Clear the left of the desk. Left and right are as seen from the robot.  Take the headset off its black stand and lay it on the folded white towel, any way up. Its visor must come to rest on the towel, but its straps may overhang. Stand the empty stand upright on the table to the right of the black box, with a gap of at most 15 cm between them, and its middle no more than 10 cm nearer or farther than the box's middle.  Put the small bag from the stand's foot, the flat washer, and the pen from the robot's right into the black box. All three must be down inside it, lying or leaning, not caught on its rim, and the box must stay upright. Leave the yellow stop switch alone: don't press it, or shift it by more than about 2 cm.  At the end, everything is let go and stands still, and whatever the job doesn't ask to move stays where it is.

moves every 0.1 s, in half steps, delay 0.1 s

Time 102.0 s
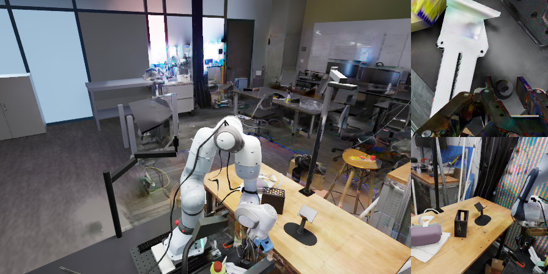C524 R546760452470595505514500599034e525592469

R498508501
R498508501
R500500500
hold
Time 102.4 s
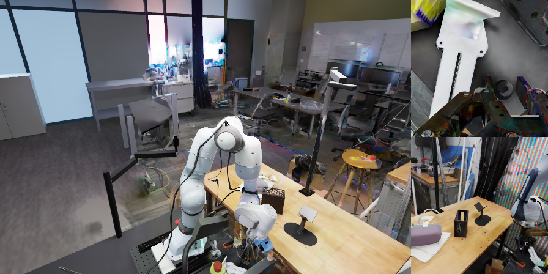C524 R546760452470595505514499599034e525592469

hold
hold
R500500500498500501495
R500502500499500503495
R500502500499500503489
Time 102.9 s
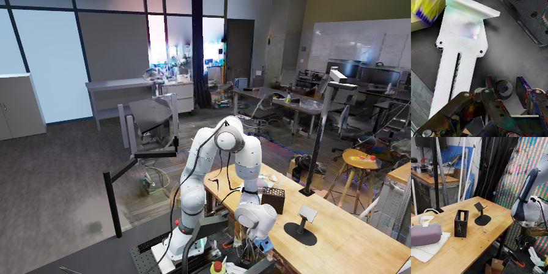C524 R546760452470595505514499599031e525592469

R497504499499500503493
R497504497499500503472
R496504495499500503477
R496504495499502503477
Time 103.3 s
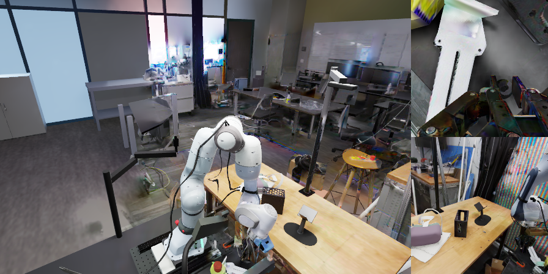C524 R546760452470595505514499599023e525592469

R496504495499502503477
R496504495
R496504495
R496504495
R496504495
R496504495
R496496495
R496488495
R496472495
R496456495
R496456499
R496460508
